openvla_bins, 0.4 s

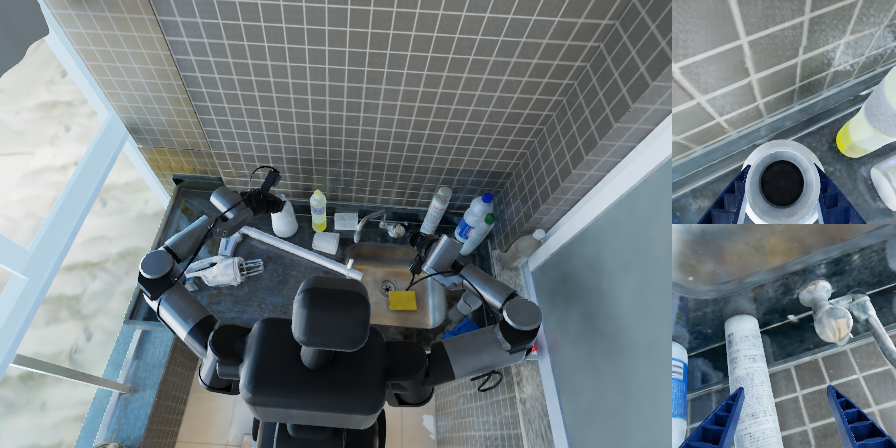R 303 40 1278, 3 -18 98, -93 -37 -4, 61. L -209 -89 1315, 35 -18 92, 87 43 -24, 42. Camera 1468, 1 -52 -86

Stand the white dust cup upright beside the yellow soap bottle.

128 128 128 128 128 128 157 128 128 128 129 127 129 182
